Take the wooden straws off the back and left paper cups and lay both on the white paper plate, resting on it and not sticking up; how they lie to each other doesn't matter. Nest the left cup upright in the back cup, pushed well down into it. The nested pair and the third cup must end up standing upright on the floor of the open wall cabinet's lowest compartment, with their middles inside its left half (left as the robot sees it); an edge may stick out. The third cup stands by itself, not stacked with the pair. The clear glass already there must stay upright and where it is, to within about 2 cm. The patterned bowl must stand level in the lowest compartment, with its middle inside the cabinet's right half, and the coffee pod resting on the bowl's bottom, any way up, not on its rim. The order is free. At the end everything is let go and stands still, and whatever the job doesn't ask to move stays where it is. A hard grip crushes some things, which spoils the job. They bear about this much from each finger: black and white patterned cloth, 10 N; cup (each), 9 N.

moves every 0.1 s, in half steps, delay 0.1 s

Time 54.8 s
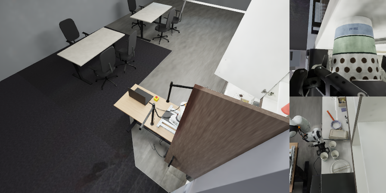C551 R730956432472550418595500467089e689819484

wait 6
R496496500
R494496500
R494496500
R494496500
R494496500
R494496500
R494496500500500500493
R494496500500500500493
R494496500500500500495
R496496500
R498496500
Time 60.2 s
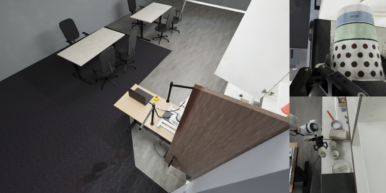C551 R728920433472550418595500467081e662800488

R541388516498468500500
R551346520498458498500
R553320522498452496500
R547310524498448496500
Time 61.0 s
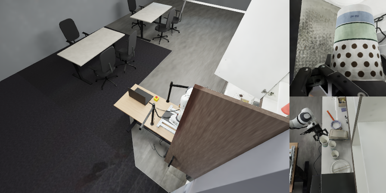C551 R744880439502552414600501503081e635794489

R547330524496446496500
R551328522496446496500
R555326516496448498500
R557326512496452498500
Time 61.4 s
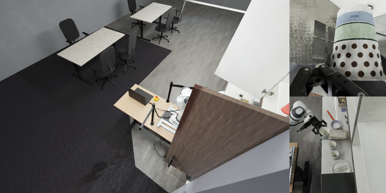C551 R752855443524552418596500528081e620795489

R558326510496458498500e466506499
R562330509496464498500e488502502
R564332507498468498500
R568332503498470500500
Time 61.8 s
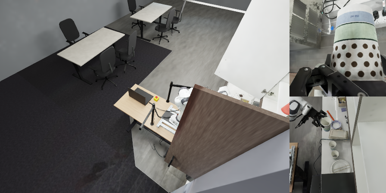C551 R760829445540551424588500547081e613796487

R572332499498470500500
R578332499498470500500
R582332501498470500500
R586332500498470500500
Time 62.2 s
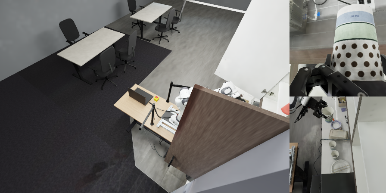C551 R767803444551551431581499559081e616796486

R598342488496472500500
R609354473496472498500
R622396449496480498500
R631430431496488498500
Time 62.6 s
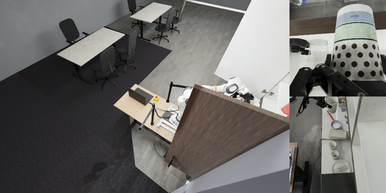C551 R777781442560552439571499570081e627795485

R635466416494496498500
R636488410494498498500
R634498406492500498500
R630498401492500498500
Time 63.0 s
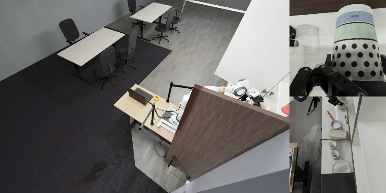C551 R793778431562553442569499573081e645796484

R616500405492500496500
R603502414494502496500
R575508437494502496500
R552512458494502496500
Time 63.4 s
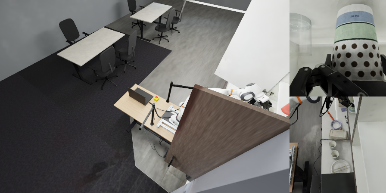C551 R807781419562553442569499573081e662800483

R529516475494500496500
R513520485496500496500
R504524488
R496532488
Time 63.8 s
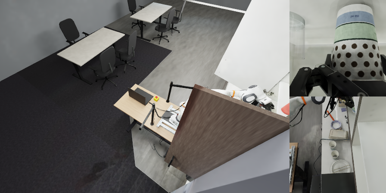C551 R813784417562552441568501573081e668803482

R494528488
R490518488
R488510493
R486504493
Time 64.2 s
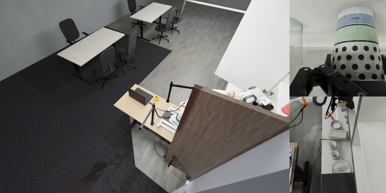C551 R814787416562552441568501573082e667803482

R488504493
R488504493
R490508494
R494508498
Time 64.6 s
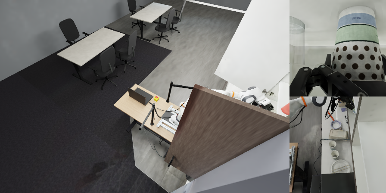C551 R813787415562551440569501573082e666802482

R496506500
hold
hold
R502498504
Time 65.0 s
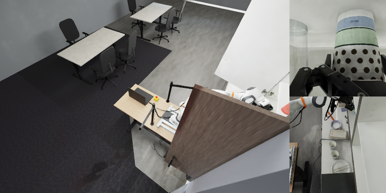C551 R812788415562551440569500572082e664801482

hold
hold
hold
R502498496
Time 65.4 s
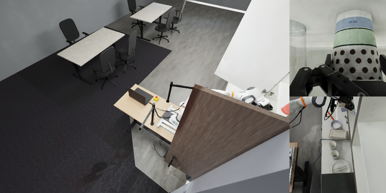C551 R812788415563551441569500573082e664801482

R502498496
R502498496
R502498496
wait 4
R502498500500500500508
R502500500500500500508
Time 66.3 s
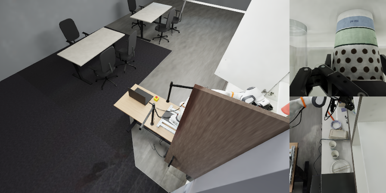C551 R812788415563550440569500572083e664801482

R502500500500500500505
hold
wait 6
R487498513
R475494523
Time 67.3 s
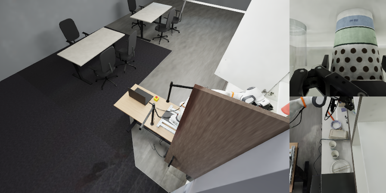C551 R812788415563550440569500572089e664801482

R461490536
R450490544
R432496559
R419504567
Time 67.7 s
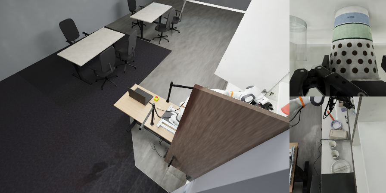C551 R810785418563549439569500572089e661800483

R392508591
R368512612
R353538626
R347566632
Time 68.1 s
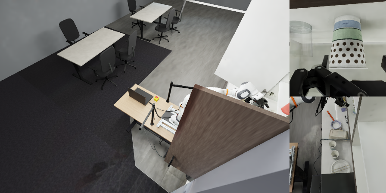C551 R799782430562548438570501571089e649796485

R372622611504498502500
R397666586
R426702561502502502500
R448714546
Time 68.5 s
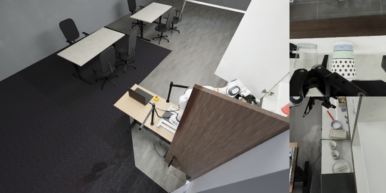C551 R784794445561549438571500570089e630794486

R460712542
R464706538502500500500
R462698538e467502519
R462694540e479502523
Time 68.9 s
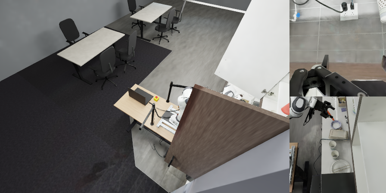C551 R782824450559550436573502568089e625794486

R464690540502500496500
R466690539
R470692539504500498500
R472694537
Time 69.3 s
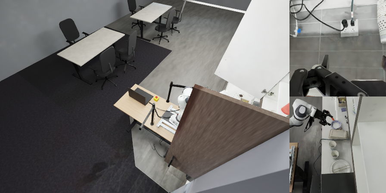C551 R779851455558549435574502567089e626794489

R471694535504500500500
R469694533
R467694531504504500500
R463692528504508500500
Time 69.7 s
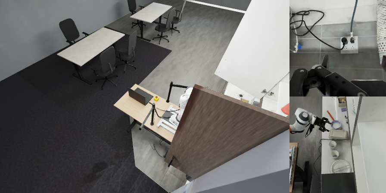C551 R776879459557549434575501566089e635794490

R459690522504512500500
R459690520502512500500
R455688518502514500500
R453688516500514500500
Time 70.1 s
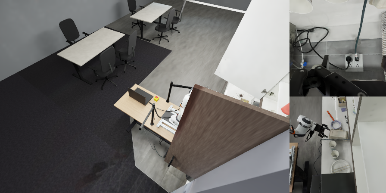C551 R771907461553550431579500561089e650797490

R453684516500514500500
R455680516500512500500
R465646513500510500500
R477616513500506500500
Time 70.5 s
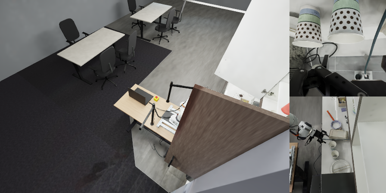C551 R764933462546550427584501554089e668803491

R488568510
R494534508
R494510506
R492498506
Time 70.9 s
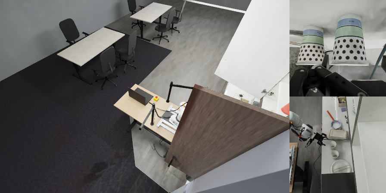C551 R763945463544550426586501551089e678809491

R490496506
R488498506
R488498504
R486498503
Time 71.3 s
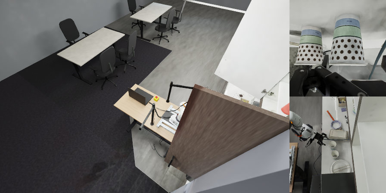C551 R764945464545550426585500552089e679809491

R486496499
R490494496
R494492494
R498492496
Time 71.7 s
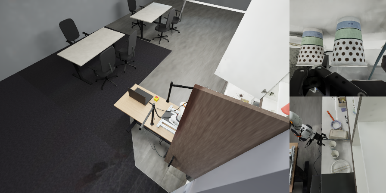C551 R762946464545550426585501552089e678809492

R500494498
hold
hold
hold
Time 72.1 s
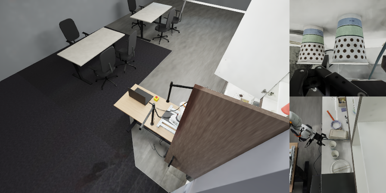C551 R762945464545550426585500552089e678808492

R500504502
R500504502
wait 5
R515518479
R528532459
R540544442
R547556434
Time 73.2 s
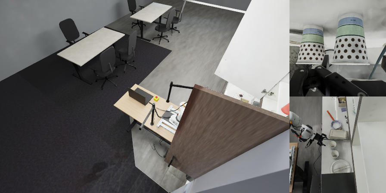C551 R763945461546550426585501553089e678809491

R546554442
R540550454
R537542466
R535536473e535532469
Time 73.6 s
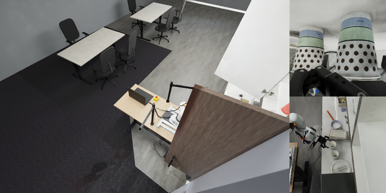C551 R767951452545550426585501553089e684813488

R533532473e531530465
R531532471
R525526479
R522522489
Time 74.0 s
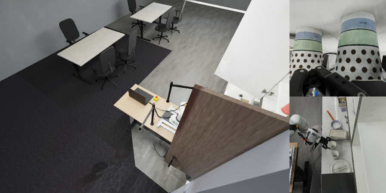C551 R770953448545550426585501553089e687816485

R518518501
R514514505
R514512503504502498494
R512512502504502498494
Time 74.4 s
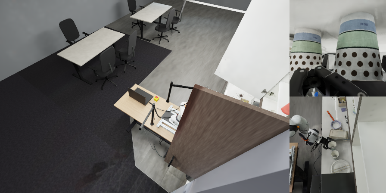C551 R771954447545550426585501553088e688817484

R510512500
R506510498
R504506500
hold
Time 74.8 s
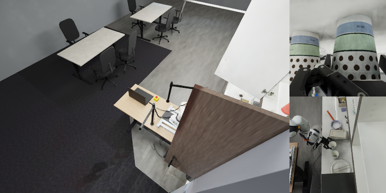C551 R772956447545550426585500552083e689818483

hold
hold
hold
hold
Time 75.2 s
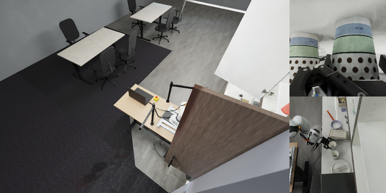C551 R773956447545551426586500552083e689818483

R494484500
R492472502
R488456502
R486444503
R482416503
R478394503
R476374503e398424504
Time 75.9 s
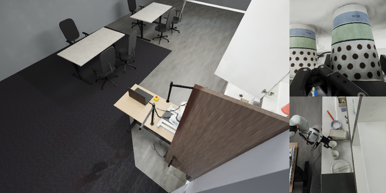C551 R774950448546549426585498552083e685815483

R474360501498500506500e386420507
R470356499498500506500
R468358499500500506500
R461376486500504506500
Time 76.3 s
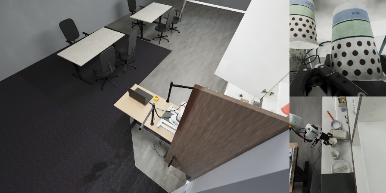C551 R775931448547549426585498552083e674806484

R455392474500508506500
R444434448500514506500
R439468428500518508500
R437494417502522508500
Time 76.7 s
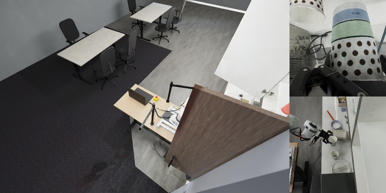C551 R772916443544548424587498549083e662800485

R438506408502524508500
R440508408502524506500
R442508410502524506500
R449508420502524506500
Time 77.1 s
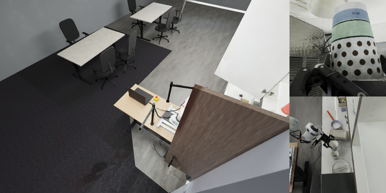C551 R765916429535548420592498539083e661800483

R453510428504522506500
R468508455502516506500
R481506477502510504500
R492504492502506504500
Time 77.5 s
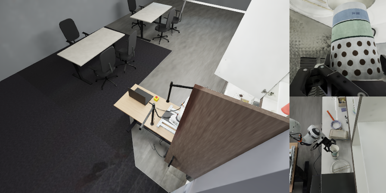C551 R759917418527549417595498530083e660800481

R494504498502504504500
R496504498
R496502498
R496502498
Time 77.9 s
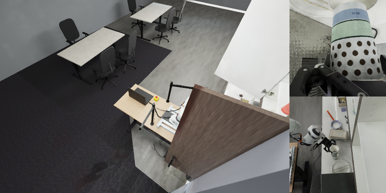C551 R758918418526550417596498529083e660800481

hold
hold
hold
hold
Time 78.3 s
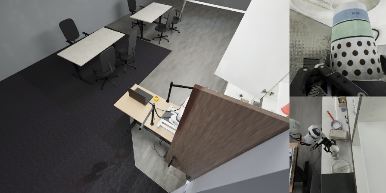C551 R758918418524550417596500528083e661800481

hold
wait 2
R506516500
R512534502
R510558502
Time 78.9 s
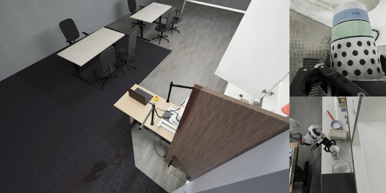C551 R758918418524551417596500528083e662800481

R506576500
R502584496
R500586494
R504572494498500494500
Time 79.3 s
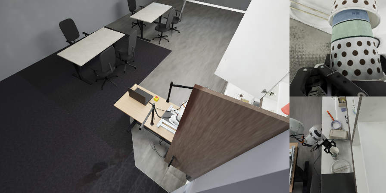C551 R758929419523552418596502528083e668804479

R508556496498498494500
R510542498498498494500
R510534498496498492500
R510520498496498492500
